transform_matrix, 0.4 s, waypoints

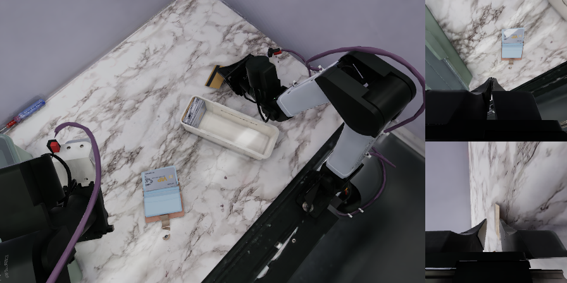R 437 -354 35, 84 -30 -45, -51 -18 -84, 30. L 322 130 232, 34 -24 -91, -59 -81 -1, 0. Camera 149 3 752, 21 -22 -95, -72 -69 0
right matrix: -0.171 -0.512 0.842 0.437 -0.937 -0.180 -0.300 -0.354 0.305 -0.840 -0.449 0.035; gripper: 0.030
left matrix: 0.734 -0.591 0.336 0.322 -0.541 -0.807 -0.237 0.130 0.411 -0.008 -0.912 0.232; gripper: 0.000

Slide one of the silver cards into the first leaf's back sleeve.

right matrix: -0.155 -0.536 0.830 0.414 -0.939 -0.182 -0.292 -0.357 0.308 -0.825 -0.475 0.075; gripper: 0.026
left matrix: 0.734 -0.591 0.335 0.322 -0.542 -0.807 -0.237 0.130 0.410 -0.008 -0.912 0.232
